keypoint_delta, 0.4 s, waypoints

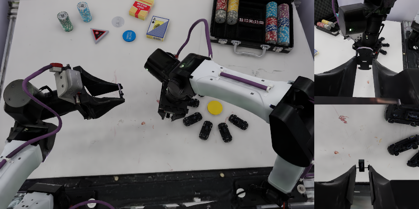R 34 743 266, -11 99 10, 98 13 -15, 28. L -96 568 259, 96 -3 29, 29 -2 -96, 29. Camera 803, 0 93 37, 100 0 0

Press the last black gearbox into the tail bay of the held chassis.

R567446472413430551351435583 L564510524494477490516476436
